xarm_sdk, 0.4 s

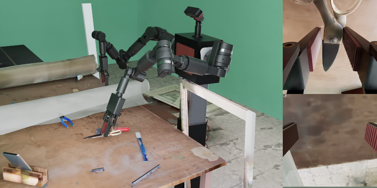R 428 -439 108, -4 -1 -100, 2 -100 1, 86. L 599 219 54, 42 9 -90, -20 98 1, 31. Camera 940 1736 842, -32 -88 -34, -94 34 0
right.set_servo_cartesian([428.3, -438.7, 107.6, 179.2, 2.1, 1.1])
right.set_gripper_position(850)
left.set_servo_cartesian([598.7, 219.4, 54.1, 179.6, 25.6, -168.6])
left.set_gripper_position(307)

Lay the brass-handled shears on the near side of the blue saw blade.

right.set_servo_cartesian([427.3, -437.3, 105.7, 179.2, 2.3, 1.1])
left.set_servo_cartesian([594.1, 224.6, 78.8, 179.5, 27.5, -166.1])
left.set_gripper_position(0)
